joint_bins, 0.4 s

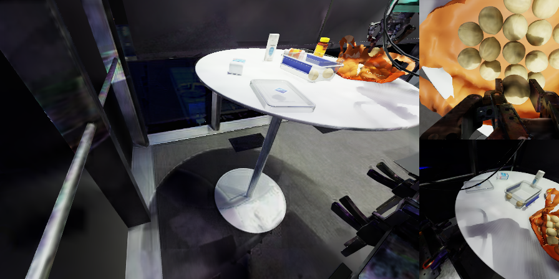R joints -22 36 -21 -87 11 128 16, 566 -480 101, 8 -16 -98, 86 50 -2, 35. Camera 300 522 226, 63 -44 -64, -54 -84 4

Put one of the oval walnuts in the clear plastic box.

140 118 129 144 124 95 151 1
